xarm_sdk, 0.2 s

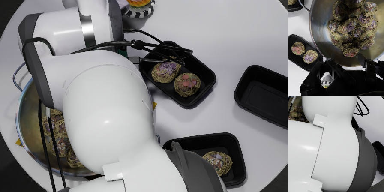R 678 -222 178, 0 -2 -100, 52 85 -2, 67. Camera 141 -13 1105, 40 -25 -88, -53 -85 0
arm.set_servo_cartesian([678.1, -222.3, 178.2, -179.1, 0.5, 148.6])
arm.set_gripper_position(648)

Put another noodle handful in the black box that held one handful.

arm.set_servo_cartesian([686.5, -218.5, 180.2, -179.1, 0.5, 149.2])
arm.set_gripper_position(650)
